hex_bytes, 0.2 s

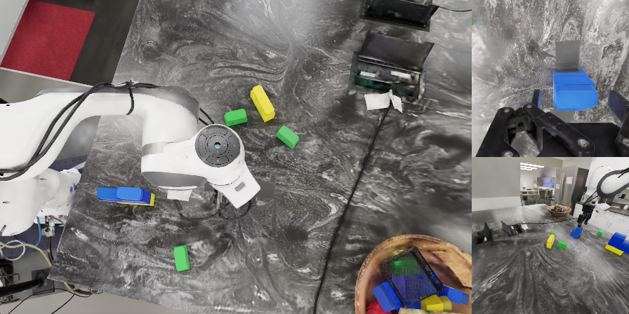R -29 848 139, -1 100 0, 11 0 99, 88. Camera 961, 0 97 23, 100 0 0

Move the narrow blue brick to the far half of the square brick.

806800816800800800007
